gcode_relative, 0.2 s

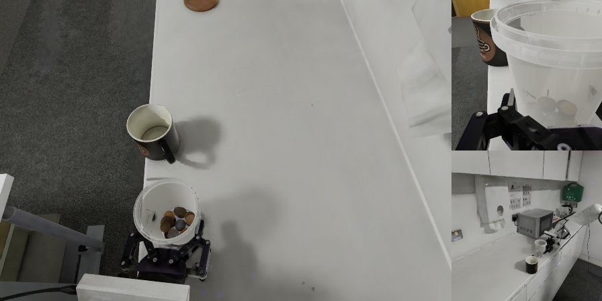R 662 94 45, 17 94 -29, 98 -17 0, 81. Camera 745 -30 546, 3 45 -89, 100 -7 0

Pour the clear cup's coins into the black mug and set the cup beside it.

G91 G1 X1.4 Y2.3 Z22.8 A0.0 B0.0 C0.0 S40.0
